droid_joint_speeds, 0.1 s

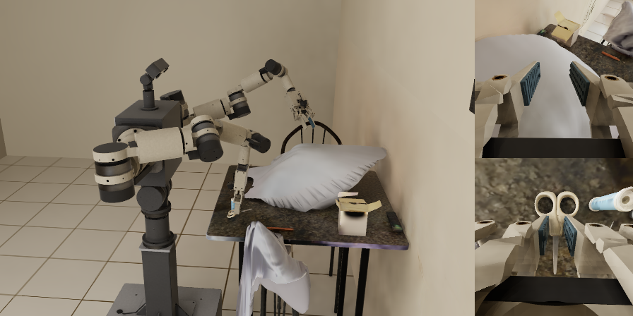R joints 3 115 128 33 -34 69 -133, 345 -47 50, -11 4 -99, 7 100 3, 18. L joints -17 72 -22 -37 -106 78 33, 630 296 303, 42 -64 -65, -84 -55 0, 36. Camera 514 -1715 876, -10 93 -34, 99 10 0

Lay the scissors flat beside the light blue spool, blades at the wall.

[-0.02, 0.00, -0.21, 0.09, 0.28, 0.06, -0.15, 1.00, 0.00, 0.00, 0.00, 0.00, 0.00, 0.00, 0.00, 0.52]
